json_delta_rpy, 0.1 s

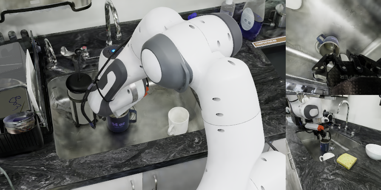R 556 199 -44, 13 8 -99, -50 87 0, 49. Camera -284 312 1001, 64 -19 -75, -27 -96 1

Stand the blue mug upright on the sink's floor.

{"arm": {"position": {"x": 0.7, "y": 0.1, "z": -3.5}}}
